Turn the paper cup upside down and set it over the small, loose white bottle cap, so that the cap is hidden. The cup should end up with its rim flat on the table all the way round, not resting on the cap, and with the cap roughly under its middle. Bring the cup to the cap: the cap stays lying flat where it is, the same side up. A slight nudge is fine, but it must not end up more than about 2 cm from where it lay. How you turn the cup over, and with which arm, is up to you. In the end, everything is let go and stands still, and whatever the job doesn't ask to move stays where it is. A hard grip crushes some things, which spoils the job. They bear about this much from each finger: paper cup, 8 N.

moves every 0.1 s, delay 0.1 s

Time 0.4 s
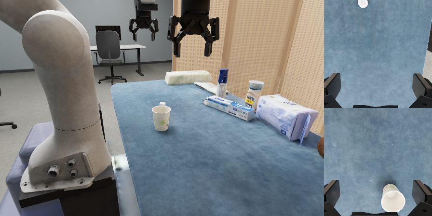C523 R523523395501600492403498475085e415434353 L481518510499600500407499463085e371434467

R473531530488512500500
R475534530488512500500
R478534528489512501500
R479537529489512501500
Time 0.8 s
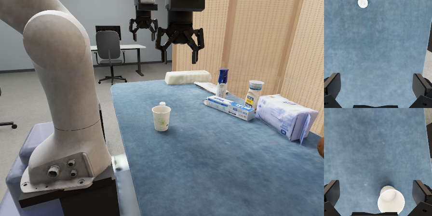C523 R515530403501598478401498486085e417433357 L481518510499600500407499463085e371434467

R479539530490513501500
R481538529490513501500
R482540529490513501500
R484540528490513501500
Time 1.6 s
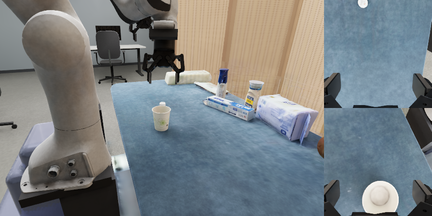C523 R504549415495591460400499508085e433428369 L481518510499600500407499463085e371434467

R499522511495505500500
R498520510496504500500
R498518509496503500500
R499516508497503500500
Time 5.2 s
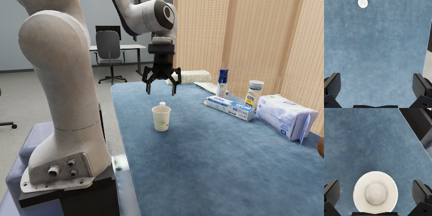C523 R502560419493588454401500515085e450427377 L481518510499600500407499463085e371434467

R496539469
R496532475
R495532481
R496532487501502503500
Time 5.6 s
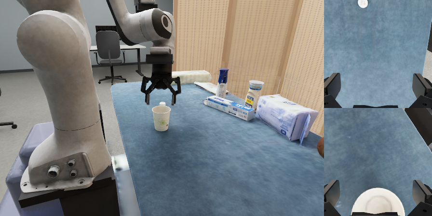C523 R502568411495588453401503514085e451427377 L481518510499600500407499463085e371434467

R497532493501502503500
R497533497501502504500
R497531504501502505500
R497528510501502505500
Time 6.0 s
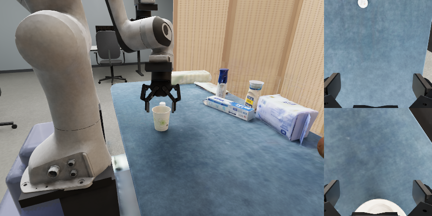C523 R502575409497588453401504514085e456428378 L481518510499600500407499463085e371434467

R498524515500502505500
R500520518500503504500
R501517518501503504500
R501516516500502504500
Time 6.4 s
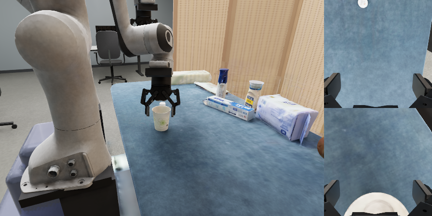C523 R502578412496589454401503515085e464429380 L481518510499600500407499463085e371434467

R500515514500502504500
R499514512500502504500
R498513510500502504500
R499512509499502504500
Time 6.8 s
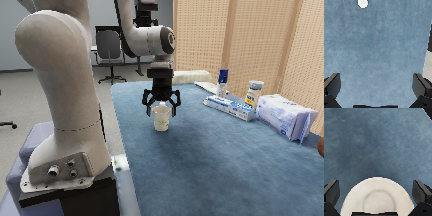C523 R502580415496589454401503515085e468430381 L481518510499600500407499463085e371434467

R499512508499501504500
R499511507499501504500
R498511504499502504500
R498510503499502503500
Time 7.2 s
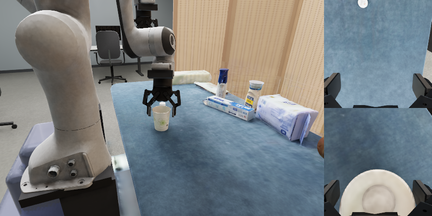C523 R503581417495589455401502515085e470431381 L481518510499600500407499463085e371434467

R498509502499502503500
R498508502499501503500
R498508502499501503500
R498508502499501503500
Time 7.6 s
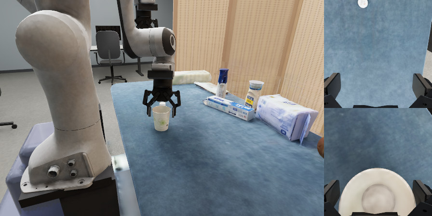C523 R502582417495589455401502515085e472431382 L481518510499600500407499463085e371434467

R498506501499501502500
R499504500
hold
R501498499
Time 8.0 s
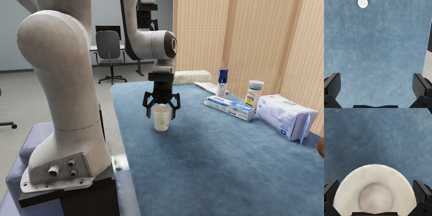C523 R502584418492589454401499516085e475433383 L481518510499600500407499463085e371434467

R501497499
R501497499
R501497499
R501497499
R501497499
R501497499
R501497499
R501497499
R501497499
R501497499
R500497499
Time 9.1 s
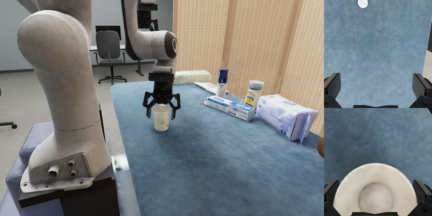C523 R502584418492588454401500516085e475433383 L481518510499600500407499463085e371434467

R499498499
hold
R498500499
R498501498
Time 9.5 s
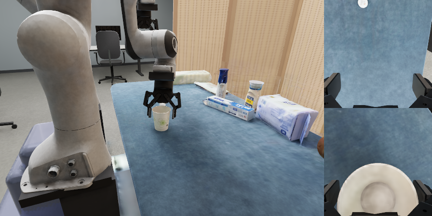C523 R503583418493588454401500516085e474432383 L481518510499600500407499463085e371434467

R498501498
R498501499
hold
hold
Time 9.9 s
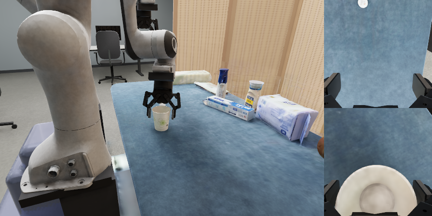C523 R502583417493588454401500516085e474432383 L481518510499600500407499463085e371434467

hold
hold
R500500501500500501483
R500500500500500501483
R500500500500500501485
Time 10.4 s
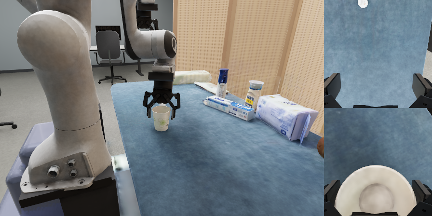C523 R502583417493588454401500516069e474432383 L481518510499600500407499463085e371434467

hold
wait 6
R500493501502500501500 L502498498495500498500
R500485501504500501500 L505497497489501497500
R501473502510500502500 L509494494481501495500
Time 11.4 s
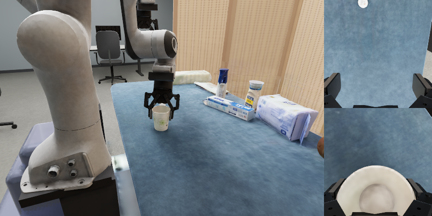C523 R502582418490589455401498517068e471431382 L481518510500600498407500463085e370434468

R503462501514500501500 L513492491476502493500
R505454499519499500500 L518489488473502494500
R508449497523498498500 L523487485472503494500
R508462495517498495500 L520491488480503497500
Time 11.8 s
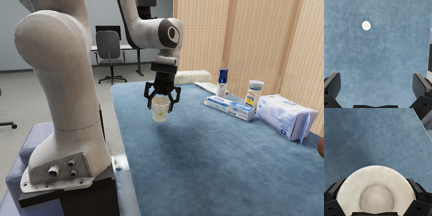C523 R501571421482594471402486517068e457428377 L484514507510596475407500464085e371434472

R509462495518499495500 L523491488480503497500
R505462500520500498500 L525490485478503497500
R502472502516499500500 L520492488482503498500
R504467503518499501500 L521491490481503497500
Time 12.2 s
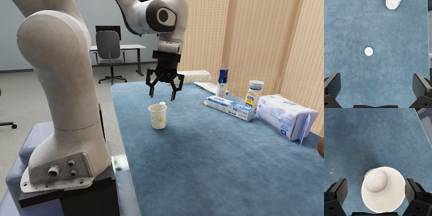C523 R504560421484598490402486514068e438427370 L489511504514589457406498466085e375431478

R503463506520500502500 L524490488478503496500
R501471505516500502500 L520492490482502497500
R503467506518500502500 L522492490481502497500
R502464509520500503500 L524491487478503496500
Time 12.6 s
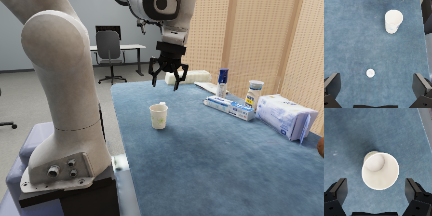C523 R506550423482598507402481511068e430428364 L494509501517580443406496467085e381430482

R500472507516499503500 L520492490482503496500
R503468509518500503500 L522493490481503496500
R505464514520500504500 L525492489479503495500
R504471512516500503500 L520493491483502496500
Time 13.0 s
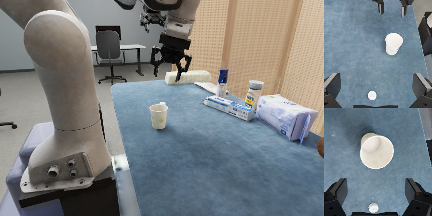C523 R507541426479594526403476507068e426429359 L500505496520566428405495469085e387428486

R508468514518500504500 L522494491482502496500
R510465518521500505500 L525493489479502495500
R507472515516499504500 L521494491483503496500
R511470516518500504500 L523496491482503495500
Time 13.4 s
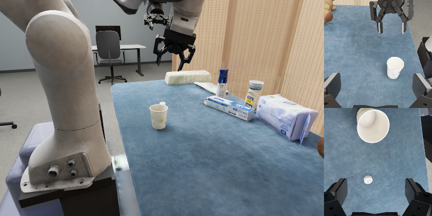C523 R510532430476587543404473502068e426430356 L505503493522551417404495471085e395427489

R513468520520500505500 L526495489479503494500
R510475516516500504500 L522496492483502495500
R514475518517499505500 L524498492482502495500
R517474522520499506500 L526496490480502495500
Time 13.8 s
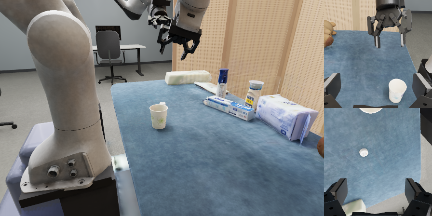C523 R513522434474577558404471497068e427430353 L510501489523534409404495474085e404427491

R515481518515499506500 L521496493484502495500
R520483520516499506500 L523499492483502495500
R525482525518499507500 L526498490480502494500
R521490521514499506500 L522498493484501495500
